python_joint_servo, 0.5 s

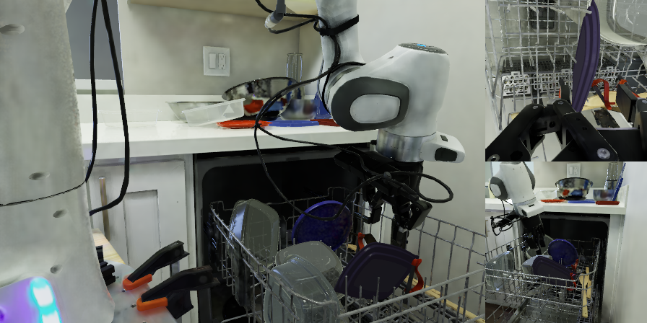R joints -13 34 10 -125 37 168 -28, 584 -41 -161, 22 18 -96, 19 96 23, 52. Camera 2 -328 93, 59 78 -20, 80 -60 0
arm.servo_j([-0.232, 0.599, 0.168, -2.174, 0.645, 2.939, -0.494])
arm.gripper.move(0.052)

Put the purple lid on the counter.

arm.servo_j([-0.191, 0.570, 0.157, -2.211, 0.658, 2.983, -0.445])
